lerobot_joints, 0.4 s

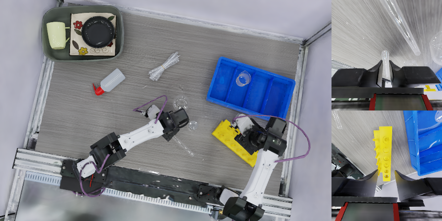R joints -17 85 76 -76 -20 -76, 258 -355 158, 17 30 -94, 87 -50 0, 53. L joints -52 123 92 -60 2 -108, 228 -42 29, -3 -1 -100, 83 -55 -2, 18. Camera 147 -22 1526, 12 1 -99, 18 -98 1
{"right_j1.pos": -17.1, "right_j2.pos": 85.0, "right_j3.pos": 76.2, "right_j4.pos": -76.1, "right_j5.pos": -19.7, "right_j6.pos": -75.7, "right_grip.pos": 61, "left_j1.pos": -51.7, "left_j2.pos": 122.6, "left_j3.pos": 92.4, "left_j4.pos": -60.2, "left_j5.pos": 1.5, "left_j6.pos": -107.8, "left_grip.pos": 21}

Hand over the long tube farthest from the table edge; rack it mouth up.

{"right_j1.pos": -14.4, "right_j2.pos": 73.9, "right_j3.pos": 66.3, "right_j4.pos": -69.4, "right_j5.pos": -31.3, "right_j6.pos": -59.1, "right_grip.pos": 62, "left_j1.pos": -45.0, "left_j2.pos": 119.5, "left_j3.pos": 98.8, "left_j4.pos": -65.3, "left_j5.pos": 17.1, "left_j6.pos": -102.6, "left_grip.pos": 0}
